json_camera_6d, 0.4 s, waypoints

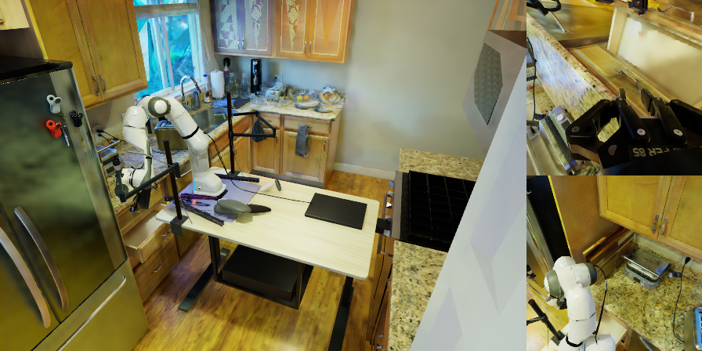R -752 162 1893, -14 25 96, -6 96 -26, 27. Camera 1090, 0 -86 -50
{"arm": {"position": [-0.752, 0.162, 1.893], "rotation": [0.988, 0.095, 0.123, -0.060, 0.963, -0.263], "gripper": 0.027}}

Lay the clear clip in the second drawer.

{"arm": {"position": [-0.747, 0.129, 1.890], "rotation": [0.983, 0.123, 0.135, -0.076, 0.949, -0.307], "gripper": 0.029}}
